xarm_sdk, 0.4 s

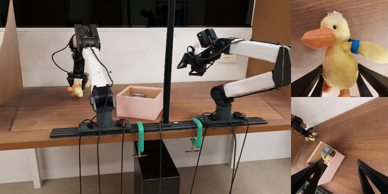R 193 -131 204, 73 43 -53, 17 -86 -48, 70. L 424 395 67, -7 15 -99, -16 -98 -13, 54. Camera -875 224 422, 94 -15 -30, -16 -99 0
right.set_servo_cartesian([192.8, -131.3, 203.6, -137.9, -44.8, -21.5])
right.set_gripper_position(644)
left.set_servo_cartesian([424.2, 394.5, 66.6, -172.3, 5.1, -8.8])
left.set_gripper_position(497)

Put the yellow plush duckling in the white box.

right.set_servo_cartesian([193.0, -131.6, 203.7, -137.9, -44.8, -21.5])
right.set_gripper_position(639)
left.set_servo_cartesian([363.3, 300.3, 169.3, -174.2, 2.8, -22.7])
left.set_gripper_position(120)
